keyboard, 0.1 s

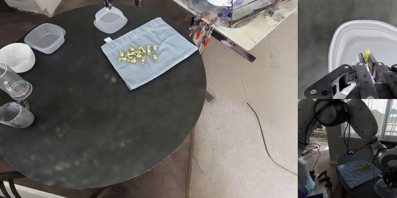R -231 619 908, 1 100 0, 88 0 -47, 13. Camera 695, 0 89 45, 100 0 0

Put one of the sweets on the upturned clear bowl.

> x12
